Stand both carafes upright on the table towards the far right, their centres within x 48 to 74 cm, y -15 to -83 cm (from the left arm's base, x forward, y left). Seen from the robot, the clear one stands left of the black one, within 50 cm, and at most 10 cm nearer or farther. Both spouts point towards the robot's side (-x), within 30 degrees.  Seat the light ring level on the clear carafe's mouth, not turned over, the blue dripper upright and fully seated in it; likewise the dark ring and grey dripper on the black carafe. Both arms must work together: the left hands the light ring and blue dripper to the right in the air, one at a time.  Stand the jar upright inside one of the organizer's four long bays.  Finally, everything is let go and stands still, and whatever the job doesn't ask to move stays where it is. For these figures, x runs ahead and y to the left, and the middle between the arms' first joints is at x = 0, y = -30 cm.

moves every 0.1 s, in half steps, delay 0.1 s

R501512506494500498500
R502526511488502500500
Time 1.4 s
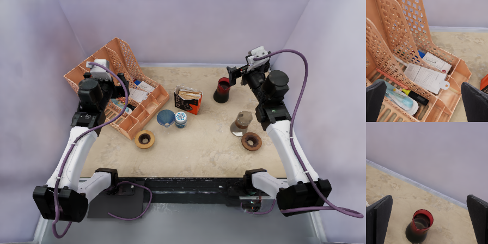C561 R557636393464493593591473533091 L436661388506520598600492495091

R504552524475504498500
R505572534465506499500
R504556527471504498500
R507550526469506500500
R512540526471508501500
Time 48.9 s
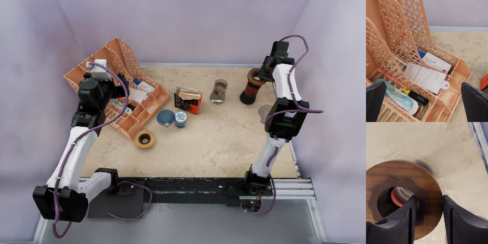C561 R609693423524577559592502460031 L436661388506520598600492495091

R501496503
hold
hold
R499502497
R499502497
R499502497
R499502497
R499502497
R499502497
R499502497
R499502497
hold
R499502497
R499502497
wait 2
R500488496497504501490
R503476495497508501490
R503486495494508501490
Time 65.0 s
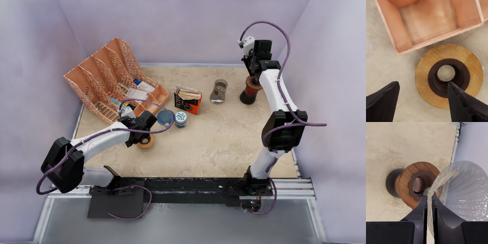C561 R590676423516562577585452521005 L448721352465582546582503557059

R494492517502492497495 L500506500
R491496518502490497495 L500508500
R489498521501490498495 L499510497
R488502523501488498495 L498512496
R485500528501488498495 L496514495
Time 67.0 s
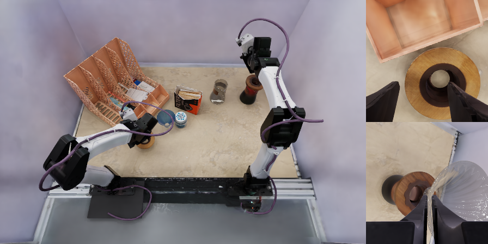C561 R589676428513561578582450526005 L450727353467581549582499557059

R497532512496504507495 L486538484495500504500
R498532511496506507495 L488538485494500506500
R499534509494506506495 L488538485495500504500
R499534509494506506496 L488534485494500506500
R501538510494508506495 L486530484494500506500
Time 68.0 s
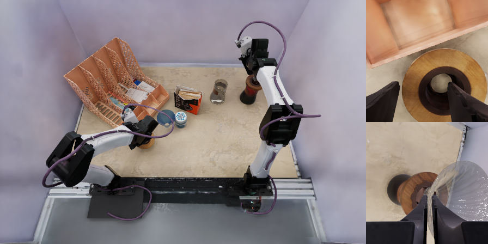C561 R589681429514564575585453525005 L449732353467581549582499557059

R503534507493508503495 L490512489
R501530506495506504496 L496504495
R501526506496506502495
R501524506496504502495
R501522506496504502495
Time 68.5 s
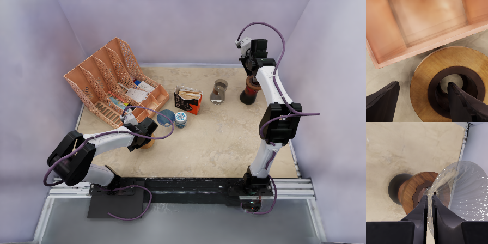C561 R589683429515565574586454524005 L448734351466582547582502557059

R501522506496504502495
R501520506
R502512504
hold
R500496500
R500496500
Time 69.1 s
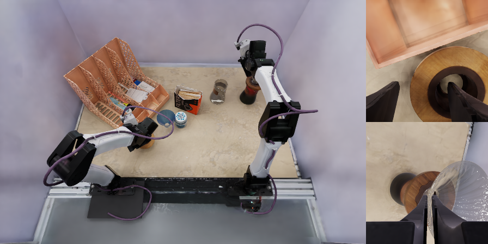C561 R589686429515567572587456523005 L448734351466582547582502557059

R500496500
R500496500
R500496500
R500496500
R500496500
R500496500
R500496500
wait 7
R501502498499502502495
R502506494497504501495
R503510492496504502495
R503516492493506503496
R503522492493508503495
R502526489491508504496
R504530490491508504496
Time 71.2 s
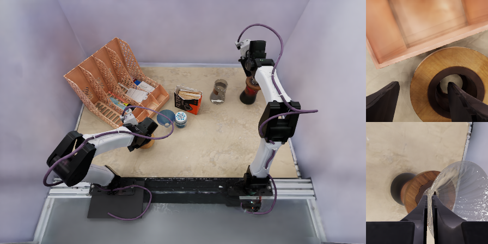C561 R590686429516567572587456521005 L448734351466581547582502557059

R503534492491506504496
R503532492489506502496
R501532491489504502495
R501532491490502501495
R501532491488502500495
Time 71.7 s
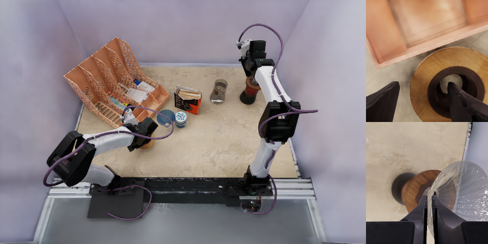C561 R590686429517567572589457519005 L448734351466581547582502557059

R501532491488502500496
R501532491488502500495
R500526493490502501496
R502514494
R499504497
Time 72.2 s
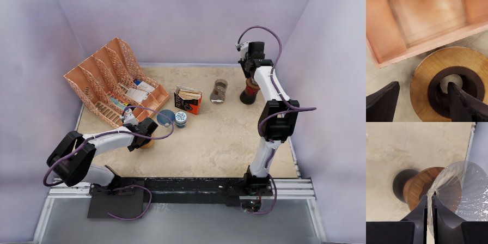C561 R590690429518570569589458519005 L448734351466581547582502557059

R499504497
R499504497
R499504497
R499504497
R499504497
hold
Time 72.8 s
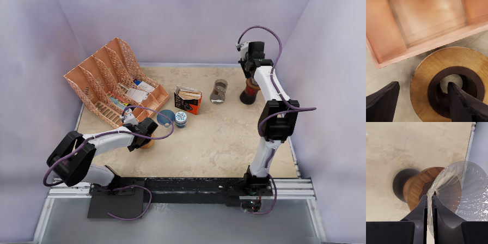C561 R590690428518570569589458519005 L448734351466581547582502557059

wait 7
R499502497500500500523 L500500500498500499460
R499502497500500500523 L500500500498500499460
R498502499500498500520 L500500500500500500464
L502500501500500500483
L502500501501500498483
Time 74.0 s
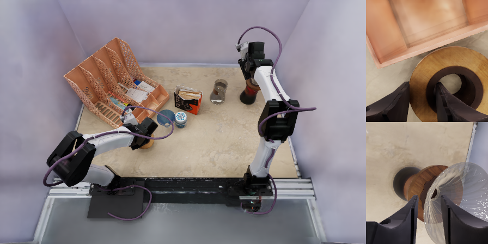C561 R590690428518571568589458519027 L448734351465581547582502557031

L502500501500500500483
hold
R490478494 L514480492
R481456485 L529460485
R468436472503496499540 L548434481
R455416462507494497540 L560412484502500497490
R445416449519484493531 L557406496504512498490
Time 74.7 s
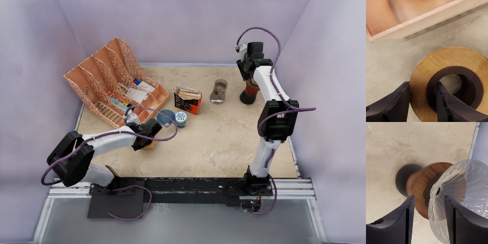C561 R588691426517573566588459522051 L453729349467582547584503554031

R444422439529476488500 L548412502502524501490
R461442449526480488500 L524442503501520503490
R464456460531476484500 L529442511500528504490
R461466475534474484500 L538440515500536504490
R465482473530476483500 L541442517499536502490
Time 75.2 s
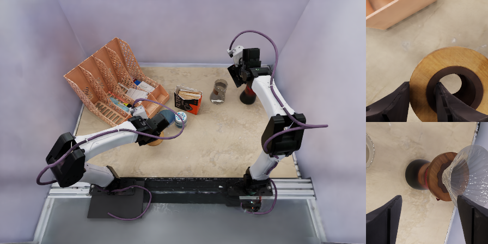C561 R579684415512566575583453529067 L462716350474582551590502544031

R457470468532472483500 L554436523500542500490
R453454473540468482500 L556436519497546501490
R459456474536472485500 L551444516497540501490
R454458471537470486500 L559442519497544501490
R450460471538468484500 L562444518494548501490
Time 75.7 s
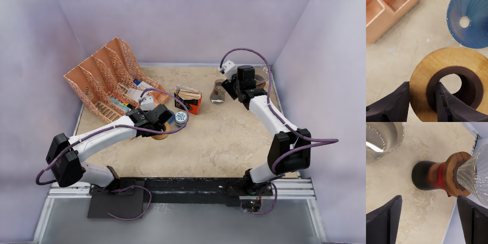C561 R572686406504556583573441536067 L470703354486580558597500523031

R455468474534472488500 L554456515493542503490
R446468466535468486500 L563452524494548501490
R441464465537464486500 L567454528494552501490
R453468470532470487500 L559464523496544500490
R447468464533468485500 L566466535497546498490
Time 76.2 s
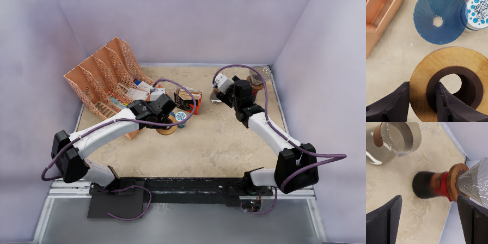C561 R564687397493544589560430539067 L479694358499581558600503498031

R444466462537466486500 L569468541497550498490
R454474468531472489500 L560472540498540496490
R449474461532468487500 L567476552500544496490
R446468461536466488500 L570480558502548494490
R453474466531472489500 L565480555501540491490
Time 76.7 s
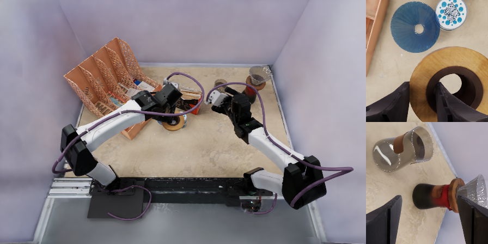C561 R556687390480533592547421539067 L487690363510583554597505474031

R450476459532470487500 L571484567502544489490
R447470460534468488500 L575486572503546488490
R455476462531472489500 L571484567504542486490
R446476454532466487500 L578488575506546487490
R439474450535464486500 L579490576506548487490
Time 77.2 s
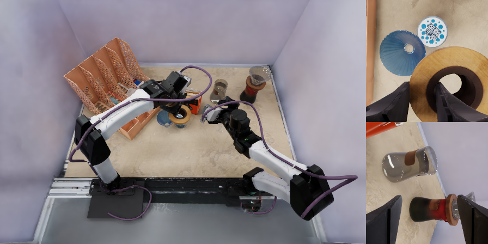C561 R548688381466523591533412535067 L495690372521585548588505453031

R431480437537458483500 L576486574506546487490
R428482431540456482500 L565488565504540486490
R431480430541456481500 L547488542504528486490
R432478431542458482500 L533486526504518486490
R432478431542458482500 L525484516503512488490
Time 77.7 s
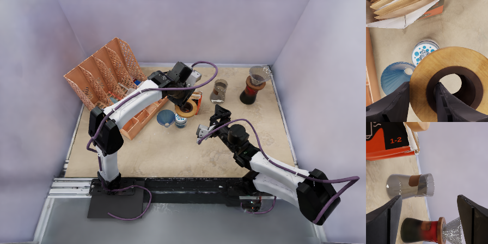C561 R536689369446514583515404526067 L503691381531585543578504437031

R438478437538460484500 L524484518503508488490
R451478450534468488500 L522484518503506488490
R454476464531472492500 L522486518503506488490
R456476472529474492500 L518492516504504490490
R458482480525476494500 L515496514503502492490
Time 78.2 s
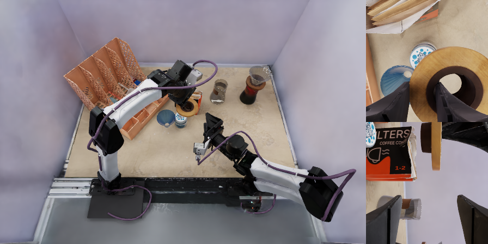C561 R527689359431507572501401510067 L504689382534584542575502434031

R463484491518482497500 L512496510503502495490
R471486498513488499500 L509494508
R476480504511492502500 L504494505
R478474505511492505500 L501496503
R477470509510494506500
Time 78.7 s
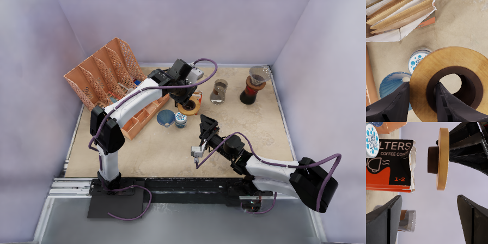C561 R522691359427508568494400506067 L506689384537583542574501433031

R477466514509494508500
R478460512511496509500
R482454510511496509500
R486454508511496512500
R488456504511496509500
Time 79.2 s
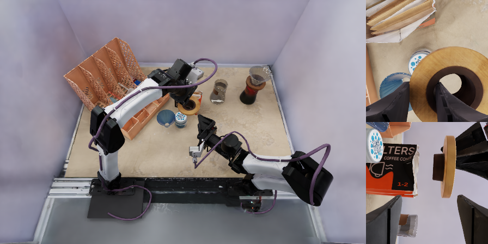C561 R520693360426509566493400506067 L507689384537582543574501433031

R490458505511496509500
R490462505509498508500
R492466505509498508500
R493476503506500506500
R497490501
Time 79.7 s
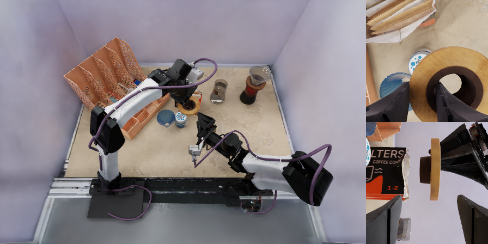C561 R519688360424504565497400502067 L507689384537582543574501433031

hold
hold
R500504500
R500504500
R500504500
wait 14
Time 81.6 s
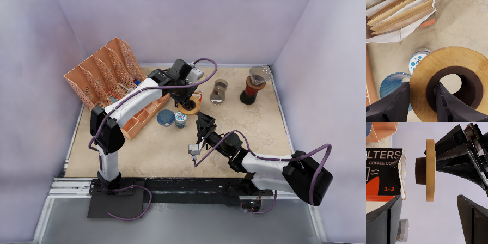C561 R518687360424503565498400501067 L507689384537582543574501433031

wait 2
R494498510496500502500
R488498519493500503500
R484498525493500503500
R482500524493498503500
R485502524495498504500
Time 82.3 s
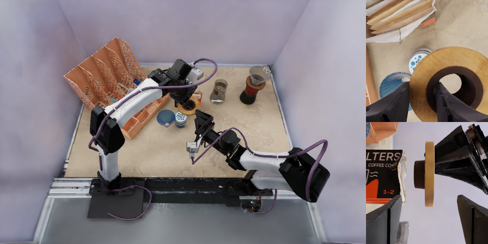C561 R516687363425504566497400503067 L506689384537582543574501433031

R483500523497496505500
R487494513498496506500
R491486504500496507500
R495480497504496509500
R496482495504496509500
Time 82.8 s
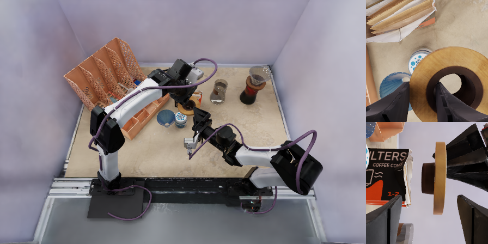C561 R515690367426508567495400507067 L506689384537582543574501433031

R496482495504496509500
R496484495502496508500
R496488495501496506500
R498492496
R499494497501498503460
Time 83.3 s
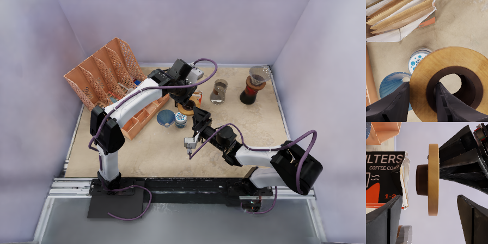C561 R514688367425506566498400506067 L506689383537583542574501433031

R501494498502498501460
R503496499502500501460
R502498501502500501470
R502498501500500500475
R502502501500500500488
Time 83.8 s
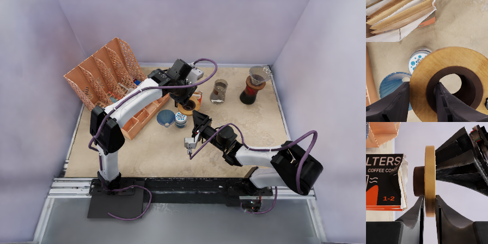C561 R514687367424504565499400506012 L506689383537583542575501433031

R502502501500500500489
R502502501500502500489
hold
hold
L500498500501500498515
L500498500501500498515
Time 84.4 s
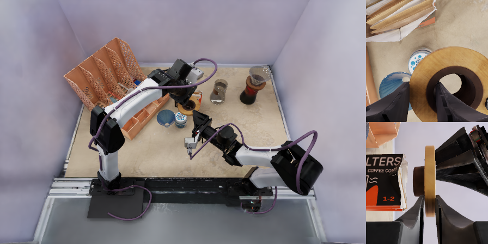C561 R514687367424504565499400505012 L506689383537583542575501433031

L500498500501500498514
L501494503
L502492504
L502494504
L502496504
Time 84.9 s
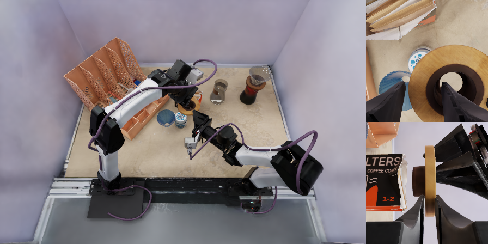C561 R514687367424504565499400505012 L506689383537583542575501433045

L502472504
L501446503
L485428509
L467426515
R515500514501498498490 L434474518491500506500
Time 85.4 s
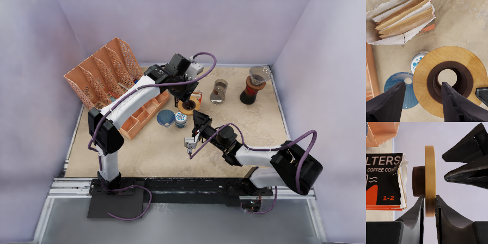C561 R514687367424504565500400505012 L506679385540579547575501434045

R528500527 L414516516483500508500
R529500528 L425530507483502508500
R536500537504492498490 L439552495478504500500
R535500539505486496490 L457566482474504493500
R543498548505482496490 L463578479471504486500
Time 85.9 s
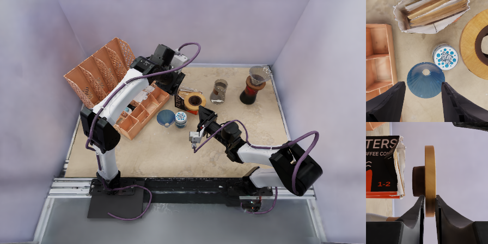C561 R521687373428504569500400506012 L493679390536581546578500438045

R547492553507482497490 L468580491472500480486
R536482551511478498490 L473578497474500477486
R529472551514476500490 L478574498478500474489
R514472537514476500490 L491550499483502478500
R519474538515478498490 L491546499486502477500
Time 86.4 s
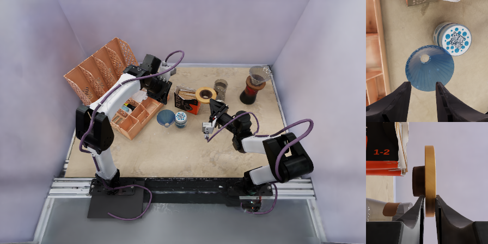C561 R536691386427506568499400508012 L481697387540587530580482443031

R524478541515478498490 L491546499484502476500
R535484553514480497490 L483564497480500475500
R530486543511482498490 L486552496481500481500
R528488542512482496490 L497542498486502484500
R528490542512480496490 L504536498488506485500
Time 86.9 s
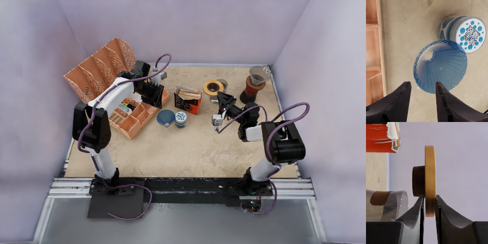C561 R545691396424504565499400504012 L475706387547585525581470449031

R538498552512480496490 L504544493485506486500
R534500543509486496490 L501542491485504490500
R531500536508486495490 L504538493485504493500
R520498529508484495490 L510532492487506494500
R517498532508484495490 L513530491487506494500
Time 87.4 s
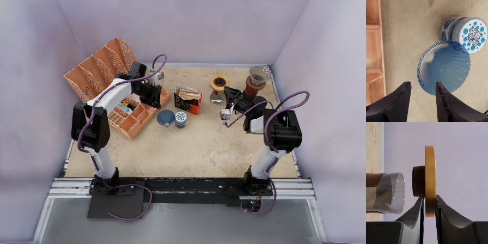C561 R553692405421501562498400500012 L474708388551583524579466450031

R523504531505488496490 L511530490488506497500
R522506526502490497490 L510530492488506497500
R513502517502490497490 L507528493489504498500
R506504513502490497490 L504516493492502497500
R504508512501492498490 L503500495
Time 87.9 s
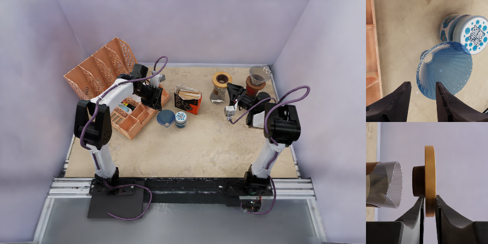C561 R558693411419500559498400497012 L475712387552583519578463450031

R507512511501494498490 L502494497
R509512513 L499496497
R509510513 L498496499
R507506511 L498496499
R504502509501494498490 L498496499
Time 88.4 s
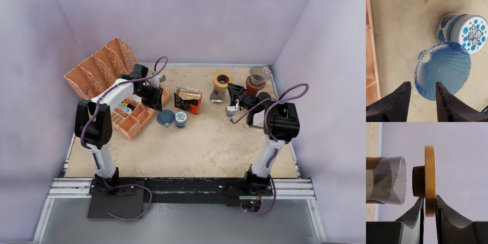C561 R559695412419500558497400496012 L476712387553583518577461450031

R501500506498494499490
R500500504
R500500504
R500500504
R500502504
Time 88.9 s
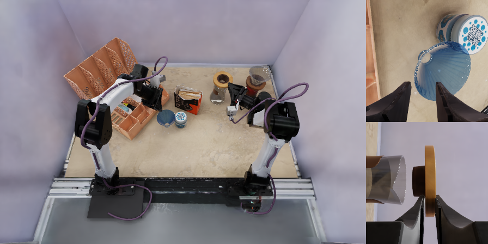C561 R559695413418500557497400495012 L476712387553583518577461450031

R501506503
R500508500
R500506500
hold
hold
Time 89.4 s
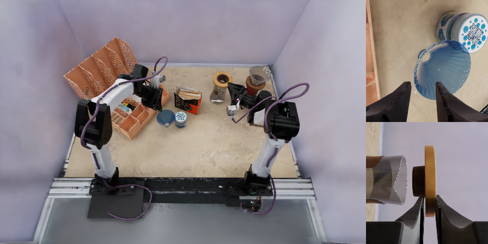C561 R559696413417501556497400497012 L476712386553583518577461450031

hold
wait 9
R498504503
R493512507500500500490
R496512507 L499518502
R495512504 L499538502
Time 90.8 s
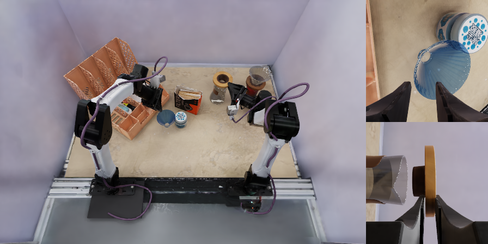C561 R560696414417501556497400497012 L476712386553583518577461450031

R499510502 L499538502
R496516502497500501490 L504552498
R496522502494500501490 L507554497
R496524502 L507554497
R497524501494500501490 L510554495
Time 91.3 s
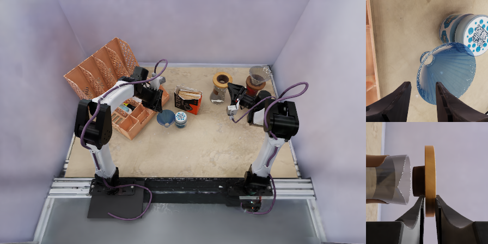C561 R560697414417501556497400498012 L476715387553582519577462450031

R497522501 L513550494
R497520501494500501490 L514552492
R497522501 L513552491
R497518501 L512548489
R497522501494500501490 L512544489
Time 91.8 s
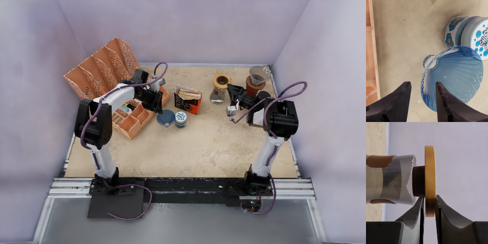C561 R560700414417502556498400500012 L476719387553582521578462450031

R497526501493500500490 L510542488496504502500
R497526501493500500490 L509538489496504502500
R497522501494500501490 L509538489493504503500
R497522501494500501490 L509538486493504503500
R497518501 L509538486493504503500
